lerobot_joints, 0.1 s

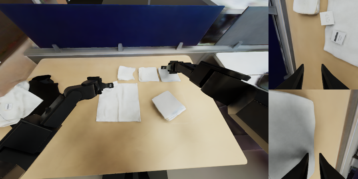R joints -55 19 73 -21 17 17 -1, 779 -302 33, 70 4 -72, 72 2 70, 19. L joints 11 -34 -25 107 -24 -43 -47, 548 238 128, 74 3 -67, -67 -3 -74, 32. Torso joints 40. Base. Camera 225 23 593, 50 -2 -87, -1 -100 2
{"right_j1.pos": -55.0, "right_j2.pos": 19.0, "right_j3.pos": 72.9, "right_j4.pos": -21.3, "right_j5.pos": 17.2, "right_j6.pos": 17.0, "right_j7.pos": -1.5, "right_grip.pos": 19, "left_j1.pos": 11.2, "left_j2.pos": -34.2, "left_j3.pos": -25.4, "left_j4.pos": 106.5, "left_j5.pos": -23.9, "left_j6.pos": -42.9, "left_j7.pos": -46.8, "left_grip.pos": 32, "t1.pos": 40.0, "forward.pos": 0.0, "left.pos": 0.0, "turn_left.pos": 0.0}

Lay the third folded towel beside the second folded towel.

{"right_j1.pos": -55.0, "right_j2.pos": 19.2, "right_j3.pos": 72.9, "right_j4.pos": -21.3, "right_j5.pos": 17.2, "right_j6.pos": 17.0, "right_j7.pos": -0.7, "right_grip.pos": 20, "left_j1.pos": 11.2, "left_j2.pos": -34.2, "left_j3.pos": -25.4, "left_j4.pos": 106.5, "left_j5.pos": -23.9, "left_j6.pos": -42.9, "left_j7.pos": -46.8, "left_grip.pos": 32, "t1.pos": 40.0, "forward.pos": 0.0, "left.pos": 0.0, "turn_left.pos": 0.0}
